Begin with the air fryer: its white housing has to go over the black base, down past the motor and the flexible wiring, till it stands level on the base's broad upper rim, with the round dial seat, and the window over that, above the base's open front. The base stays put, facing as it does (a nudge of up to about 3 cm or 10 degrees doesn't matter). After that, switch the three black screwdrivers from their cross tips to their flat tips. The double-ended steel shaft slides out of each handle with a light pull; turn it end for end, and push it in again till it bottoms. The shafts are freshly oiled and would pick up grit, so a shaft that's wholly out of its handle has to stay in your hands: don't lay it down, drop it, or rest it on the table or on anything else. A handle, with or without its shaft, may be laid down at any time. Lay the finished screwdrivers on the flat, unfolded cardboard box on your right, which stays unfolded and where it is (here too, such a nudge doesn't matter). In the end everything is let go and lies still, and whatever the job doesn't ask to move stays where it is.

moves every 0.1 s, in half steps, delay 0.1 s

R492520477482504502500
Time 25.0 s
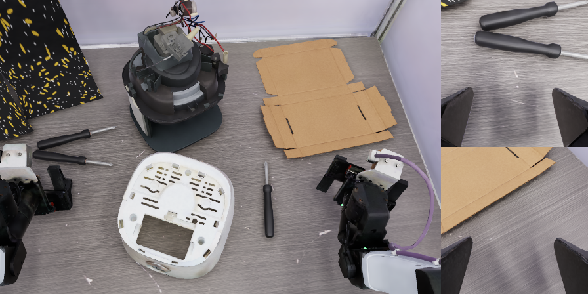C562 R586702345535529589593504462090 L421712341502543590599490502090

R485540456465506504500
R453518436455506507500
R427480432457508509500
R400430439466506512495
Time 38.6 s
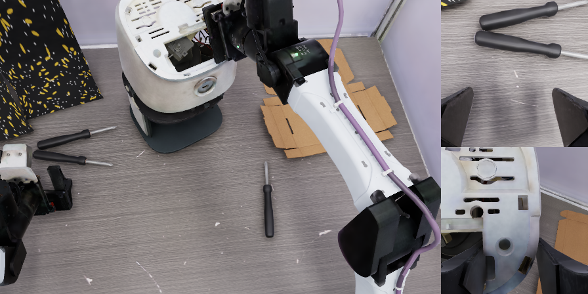C562 R510651392462544582589492546048 L421712341502544590599490502090

R485484488506496505490
R485486488504496504490
R489484489
R493478491
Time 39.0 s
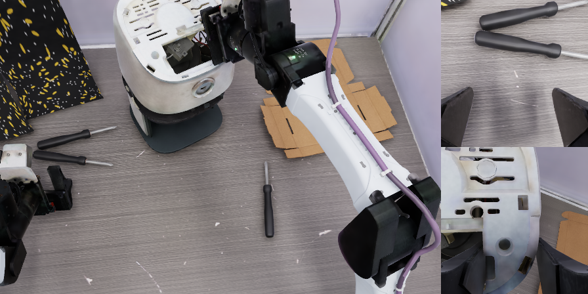C562 R509652392462543582588491546048 L421712341502544590599490502090

R497480494
R496488496
R496498498
R498508500
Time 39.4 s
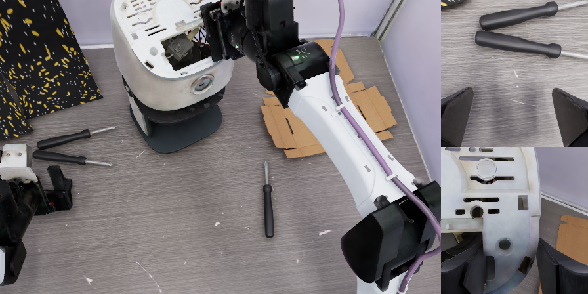C562 R509648391461540583588492546048 L421712341502544590599490502090

R498512502
R498514502
R498512502
R498512502
R498512502
R498512502
R498512502
R500512502
R498512502
R498512500
R498510500
R500510502
R500510502
R500508502
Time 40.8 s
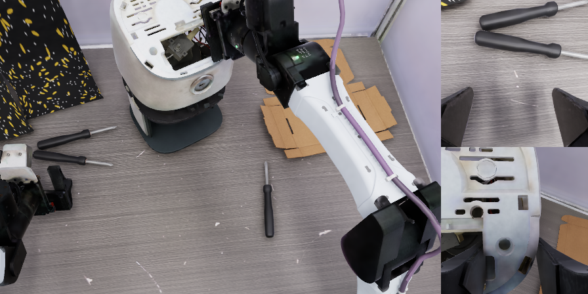C562 R508648391460540582588492546048 L421712341502544590599490502090

R502504502
hold
R504496502
R506494503
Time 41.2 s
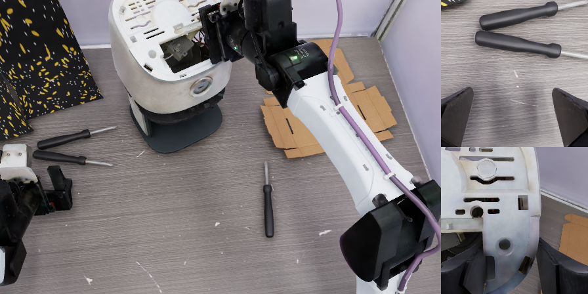C562 R508650390459541581588493548048 L421712341502544590599490502090

R506496503
R506496503
R504496502
R504496502
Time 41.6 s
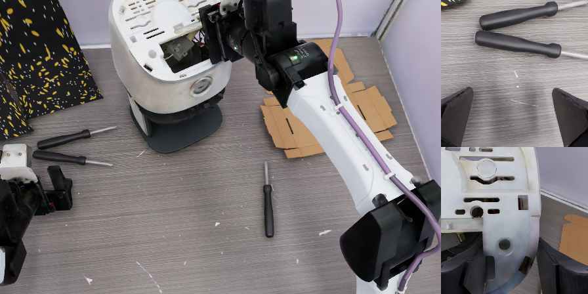C562 R508650390459541581588493548048 L421712341502544590599490502090

R499502506502502496490
R497510510505502494490
R495518511505502494490
R493526511505500494490
R491532509504498496490
R493542507
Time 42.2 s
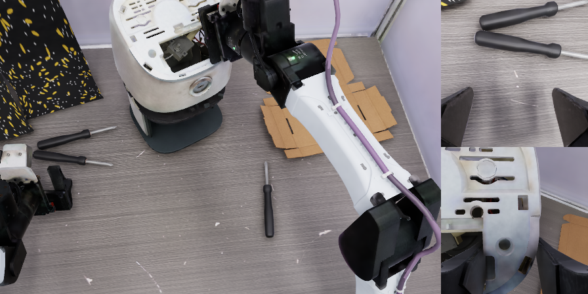C562 R508650391460541582588492546048 L421712341502544590599490502090

R496548504
R496544504503498494490
R496536500503498494490
R496528498503498494490
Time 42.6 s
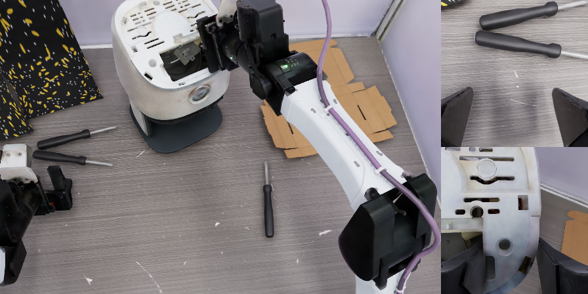C562 R507658392461543581588492547048 L421712341502544590599490502090

R496520498
R496512498
R496506498
R496506498
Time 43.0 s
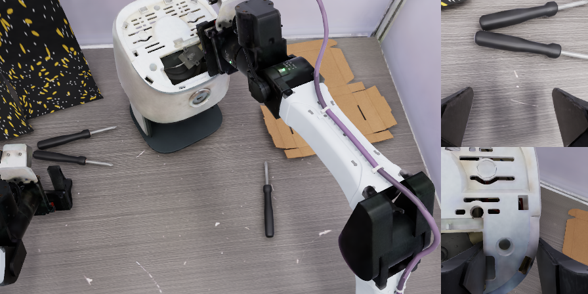C562 R508660392461543581588492546048 L421712341502544590599490502090

R496506498
R496506498
R496504498
R496500498
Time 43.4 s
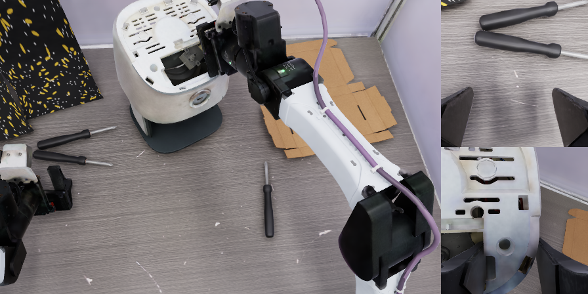C562 R508661392461543581588491546047 L421712341502544590599490502090

R496500498
R496500498
hold
R499500494
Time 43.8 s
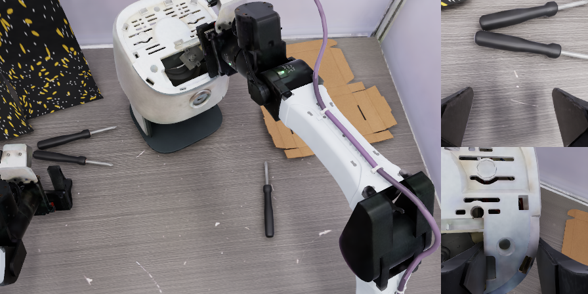C562 R508661392461543582588491547047 L421712341502544590599490502090

R499500490
R499500490500498498514 L511522493483520506494
R499500492498500498505 L522544484468538515494
R503500492496500498511 L526544497453566523479
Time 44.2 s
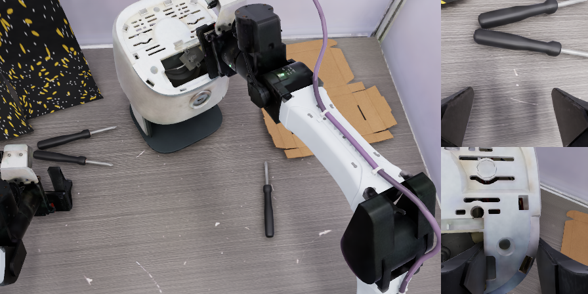C562 R508661392462541583588489546051 L421714340504546588600491500087

R503504490492496499500 L524530517448586531483
R506494479490496499500 L520508536448600531471
R508484467488496501500 L522502535448608531482
R511466451488496501500 L532492520454614517477
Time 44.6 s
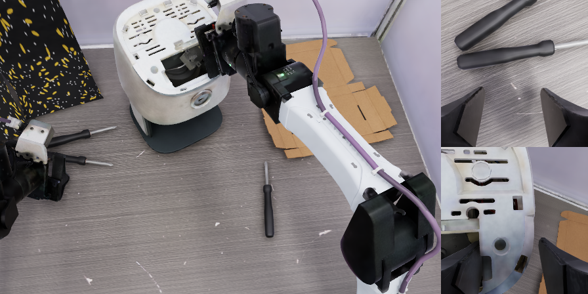C562 R509660392464541584589487545056 L423713349524563574594504467058

R513448437488494501500 L538482506457618505489
R510432425490488501500 L538458498467618488491
R509430420490482501500 L539438496477616475500
R511426415491470505500 L531434507487598470500
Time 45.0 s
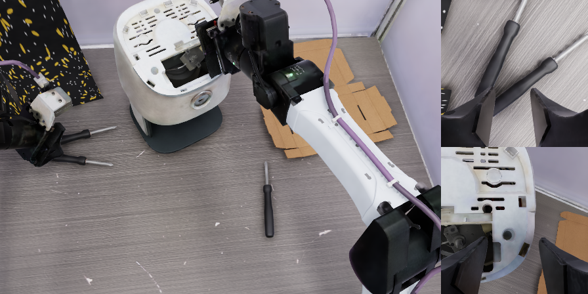C562 R509653388462540583588487546057 L424709360545575549570505429041

R512422411493458509500 L524438519493582471500
R509426400493462525500 L518480516498552478500
R507434394493472542500 L513518513500530482500
R492484390479500560493 L516538484492514485500
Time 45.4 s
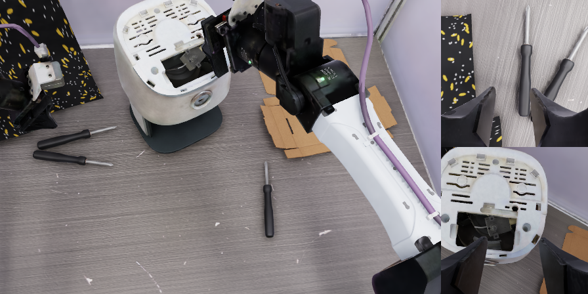C562 R507636374445532577579491560057 L424700373565571528535505406040

R465516394469522579493 L514534479490506485500
R441548391460530586489 L512518483491502487500
R422560385458532590494 L512508483493502487500
R430554386456532594492 L512506485493502487500
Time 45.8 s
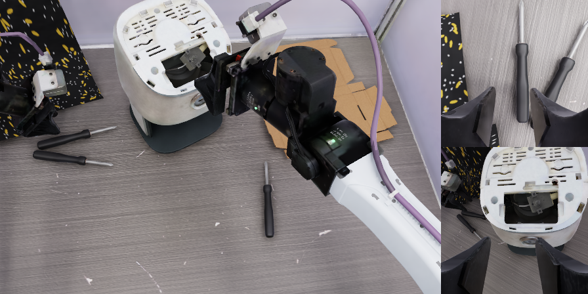C562 R503638358439523576579517558049 L425705372566571524532503405040

R443542391455534598495 L512506485493502487500
R466528390452534605495 L512506485493502487500
R480522387450530611500 L512506485493502487500
R501522383447528617500 L510506485493502487500
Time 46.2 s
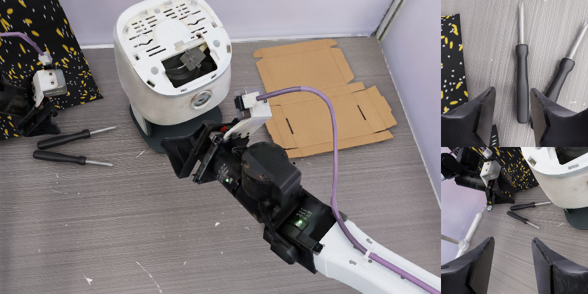C562 R489652332438514578566563541040 L425705372567570524531503405040

R515522383447526619500 L508506485493500491500
R522528390448524611500 L505506487494500495500
R523532396451522603500 L503502492
R519536416457518582500
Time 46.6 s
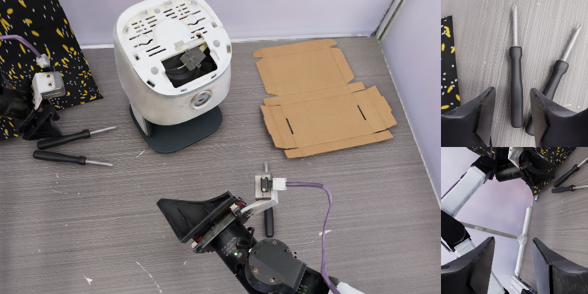C562 R488659311439503579533592522040 L426706371570568523531499405040

R514542429463514562500 L500494502
R507552454472508531500 L500494502
R501560470479504508500 L500494504
R501546492486504498500 L500496504
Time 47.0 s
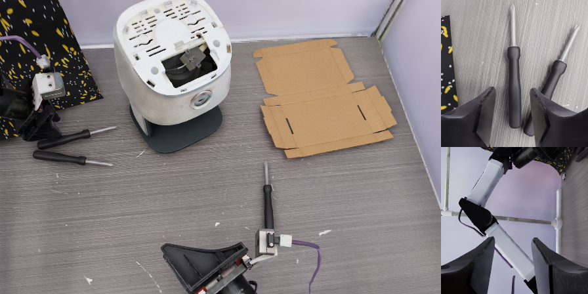C562 R489665294439496579499600504040 L426706370570568522531498405040

R500540502491504493500 L500496504
R499540508493504489500 L500496504
R499542508493504487500 L500496502
R497544508494502485500 L500496502
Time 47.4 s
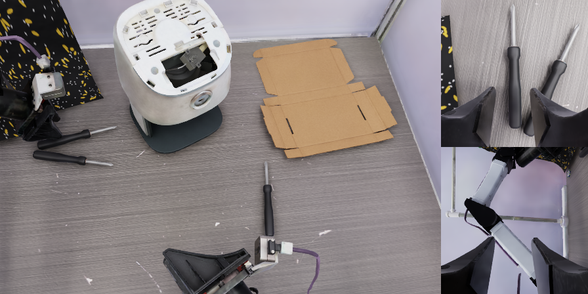C562 R490665292440495580494600502040 L426706370570568522531498405040

R497544508494502483500 L500496502
R497542506494502483500 L500496502
R499534506496502485500 L498496502
R499526506497502490500 L498496502
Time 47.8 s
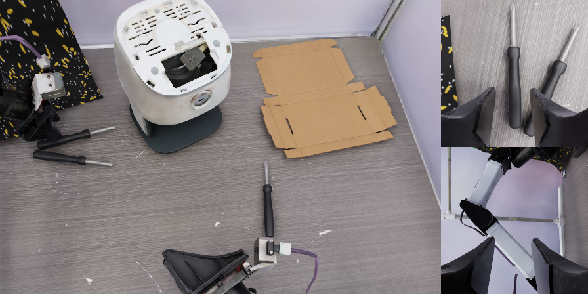C562 R489667292440498580497600500040 L426706370570568522531498405040

R500518504499502492500 L498496502
R500508502 L498496502
L498496502
R500496502 L498496502
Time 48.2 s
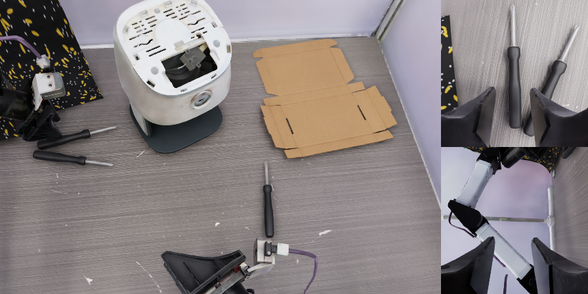C562 R489671293440502580502600499040 L426706370570568522531498405040

R500492500 L500496502
R500492500 L498496502
R500492500 L498496502
R500492500 L498496502
R500492500 L500496502
R500492500
R500492500 L498496502
R500492500 L498496502
R500494500
R500494500
R500494500
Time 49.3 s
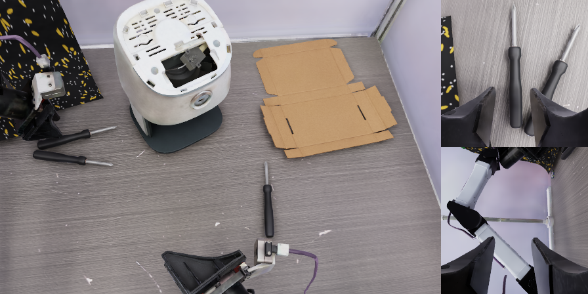C562 R489671293441502580502600499040 L426706370570568522531499405040

R500494500
R500496500
hold
hold
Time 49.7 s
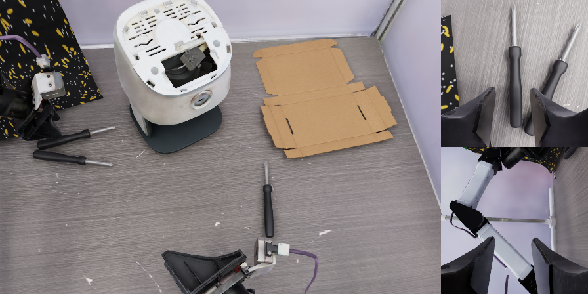C562 R489670293441501580501600499040 L426706370570568522531499405040

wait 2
L499512506504498500500
L498524514508496501500
L501542510506496501500
L502558502
L503566494
